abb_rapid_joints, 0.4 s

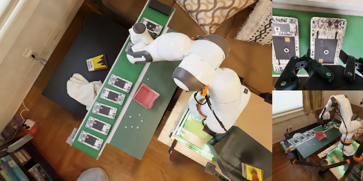R joints -5 38 -7 -117 14 155 -29, 575 -130 274, 0 2 -100, -9 100 2, 80. Camera 374 217 1407, 5 -8 -100, -85 -52 0
MoveAbsJ [-5.1,38.4,-6.8,-116.6,13.7,154.8,-28.9], vmax, fine, tool0;
g_MoveTo 79.6;

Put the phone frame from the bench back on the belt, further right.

MoveAbsJ [-3.7,41.2,-7.6,-114.6,13.2,155.7,-26.5], vmax, fine, tool0;
g_MoveTo 39.3;
